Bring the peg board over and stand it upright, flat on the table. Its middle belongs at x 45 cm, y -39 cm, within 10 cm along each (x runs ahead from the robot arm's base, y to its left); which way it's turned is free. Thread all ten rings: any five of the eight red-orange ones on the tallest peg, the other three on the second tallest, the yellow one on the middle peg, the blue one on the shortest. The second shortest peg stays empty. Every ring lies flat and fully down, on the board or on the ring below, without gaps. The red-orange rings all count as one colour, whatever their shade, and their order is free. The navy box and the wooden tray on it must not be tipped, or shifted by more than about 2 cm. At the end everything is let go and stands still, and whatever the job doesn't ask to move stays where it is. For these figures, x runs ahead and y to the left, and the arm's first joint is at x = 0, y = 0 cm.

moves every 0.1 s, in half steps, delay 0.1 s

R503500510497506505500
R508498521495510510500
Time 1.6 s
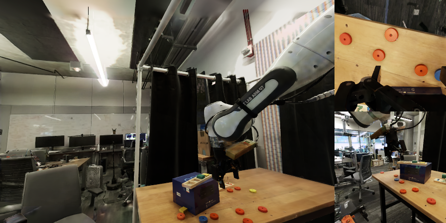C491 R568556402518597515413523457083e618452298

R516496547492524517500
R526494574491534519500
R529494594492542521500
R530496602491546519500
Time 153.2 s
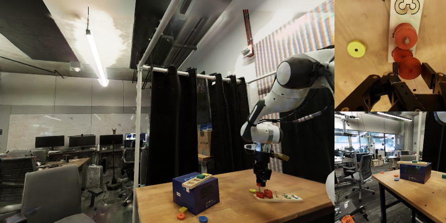C491 R628575450482598502491500400036e621456345

R491514511
R493512510
R495512512
R496510514
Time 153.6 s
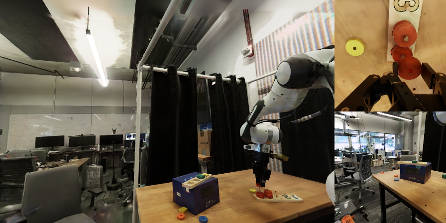C491 R628576450482598501491499400036e620456345

R496510514
R496510514
R498510513
R499510511
R502506508
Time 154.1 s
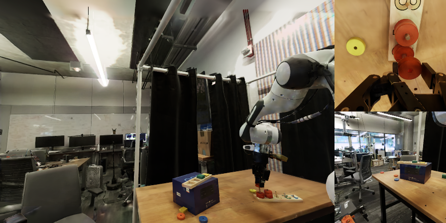C491 R627576451483598502490500401036e620457345

R504502505
R503498503
R503498503
R501498504
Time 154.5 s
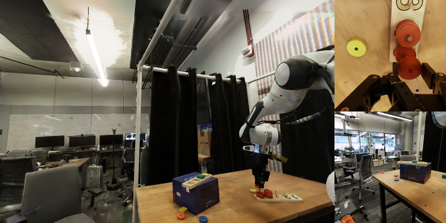C491 R627577451483598502489500401036e620457346

R501498504
hold
hold
hold
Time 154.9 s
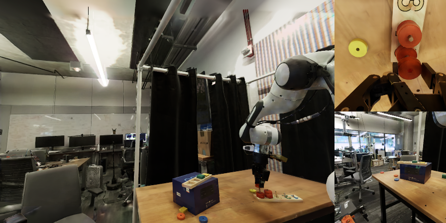C491 R627577452483599502489501401036e620457346

hold
hold
R499498498
R497498497
hold
R499498496
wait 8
R499502496
R499508496
R499508498
R499508498
R499508498
R499508498
R499508498
R499506498
R500504500
hold
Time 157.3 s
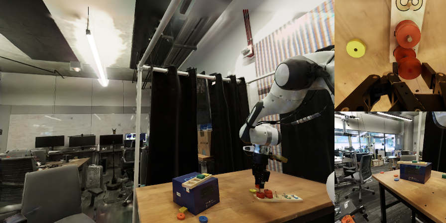C491 R627578451483598502489500401036e620457346

hold
hold
hold
hold
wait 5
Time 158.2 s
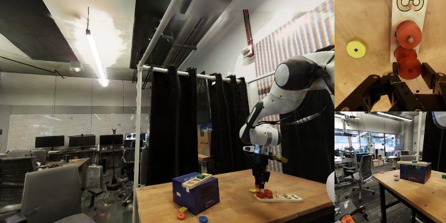C491 R627578451483598502490500401036e620457346

R501512502
R501522502
R501528502
R499530502
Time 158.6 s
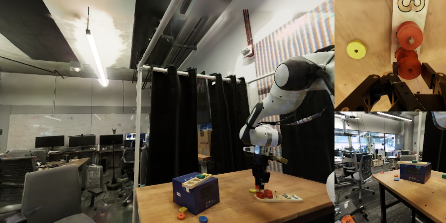C491 R627580451483598502489500401036e621458347

R499524502
R498516501
R498510501
R496506501
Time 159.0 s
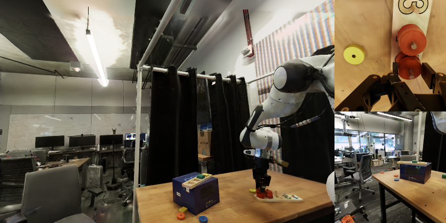C491 R627583451483598502489500401036e621458349

R496504501
R496502501
R496502501500500500518
R496500501500500500518
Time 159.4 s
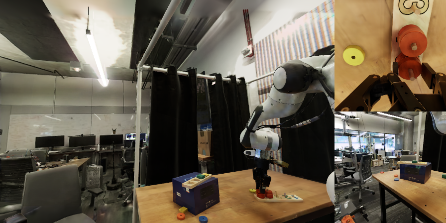C491 R628584451483598502489500401036e621459349

R496500501500500500518
R496500501500500500513
R496500501500500500505
hold
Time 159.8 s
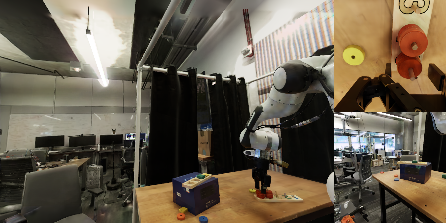C491 R627584451483598502489500401054e621459349

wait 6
R494492495499504498500
R488482493499506498500
R461472482498512492500
R439462470497520488500
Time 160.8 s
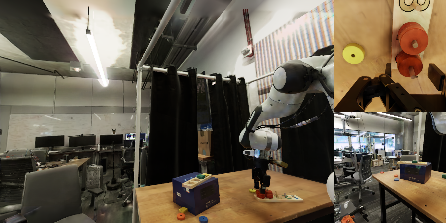C491 R626584452483598502488500401054e620458349

R435458463498520486500
R430460452497522484500
R430466445497524482500
R429472443496526480500
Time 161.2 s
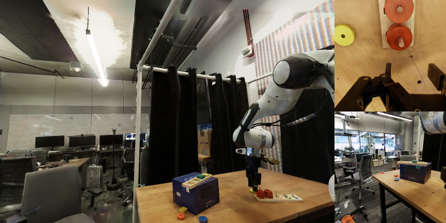C491 R613580448488599502478499403054e617456344

R449478452497522484500
R447484455497522484500
R447490453498524486500
R438494451497526484500
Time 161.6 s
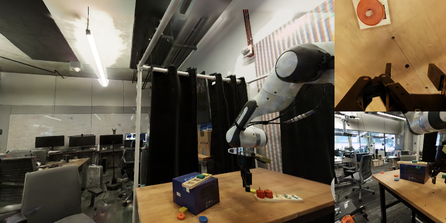C491 R603578442494600500467498406054e614454339

R450492458499522488500
R447492459501522489500
R444492458502524491500
R437494454502526491500
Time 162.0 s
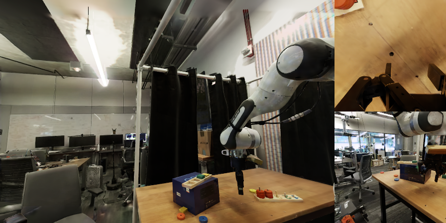C491 R592579437497600499457498410054e612453336

R451494462502522491500
R449494461502522493500
R445494462502524493500
R435496456502526493500
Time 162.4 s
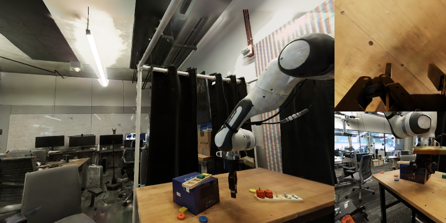C491 R581580432497600498447497415054e610453334

R450494465502520493500
R448494463505522494500
R446494464505524496500
R436494458506526498500
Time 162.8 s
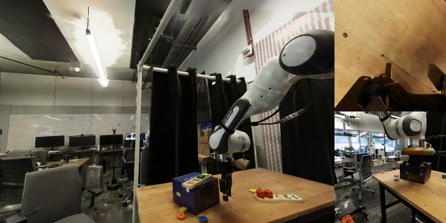C491 R571581427497600499440497420054e608453333

R450494465506522498500
R445494462508522500500
R441494461509524504500
R431494457512528505500
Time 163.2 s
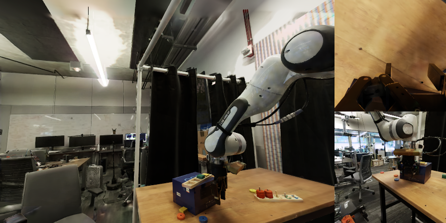C491 R561582422497600501432499427054e607453331

R445492462510522505500
R448492463510522505500
R455492467510522505500
R458492471510520505500
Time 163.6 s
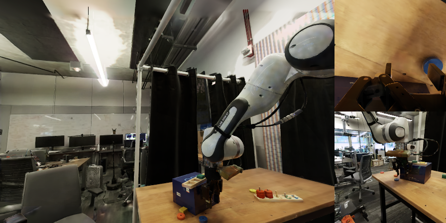C491 R551583418493600506425499434054e605452329

R463492471507518504500
R470492475507516502500
R480490481506512500500
R487490485506510500500
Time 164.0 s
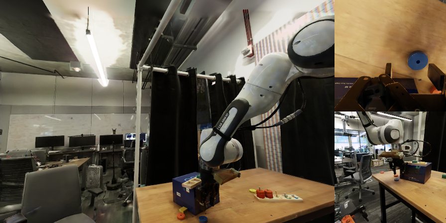C491 R543583414490599510419498441054e604452328

R490490488506508498500
R492490488506508498500
R492490488506508498500
R492492488506508498500
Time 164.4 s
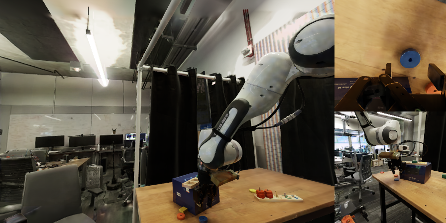C491 R540583413489599512417498444054e604452328

R495492489506506498500
R500492492505504496500
R505490494505502496500
R507490496
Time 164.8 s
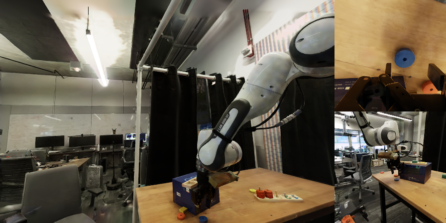C491 R538583412489599513416498445054e603452328

R510490497
R510490497
R510490497
R509490495
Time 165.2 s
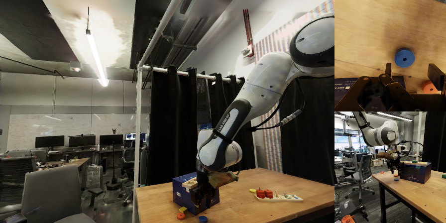C491 R539583412489598514416498445054e603452327

R507492496
R505496496
hold
hold
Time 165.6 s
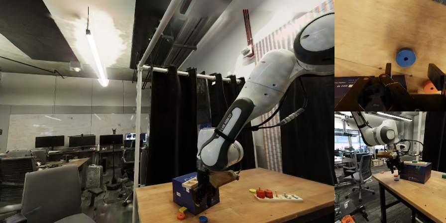C491 R539582411490598516416500446054e604452325

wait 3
R499508502
R499516502
R497530505
R494542508
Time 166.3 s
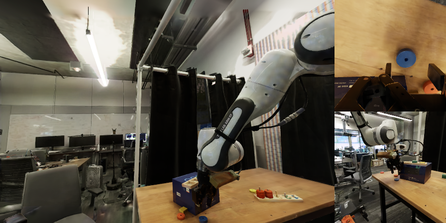C491 R540582411491598516416501446054e604452326

R493544510
R489542514
R490538515
R489534518
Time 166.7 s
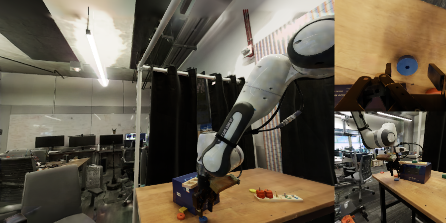C491 R540587410492599515416501446054e603453329

R489530518
R489522518
R489520518
R487520518
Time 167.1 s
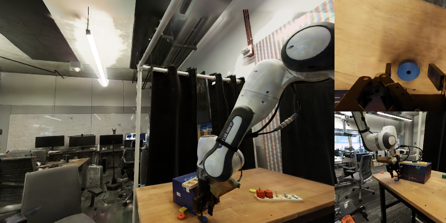C491 R540591411492599514416501446054e602453333

R487518518
R487516518
R489514518
R489510518
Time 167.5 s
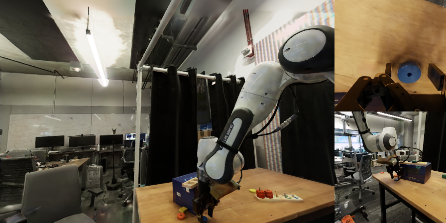C491 R540592411492599514416501446054e602454334

R488508516
R488506516
R488506516
R489506514
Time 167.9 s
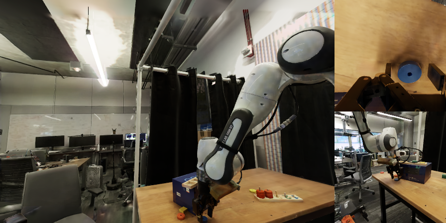C491 R539592412491599515416501446054e602454335

R493506510
R498504507
hold
hold
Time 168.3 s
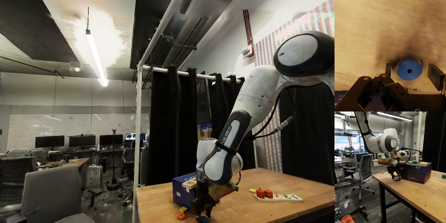C491 R538593413490598515416500446054e601455337

hold
hold
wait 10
R501500496
R501500496
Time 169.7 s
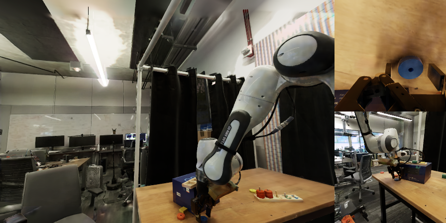C491 R538593413490598515416500446054e601455337

R503502495
R503502497
hold
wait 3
R500500500500500500460
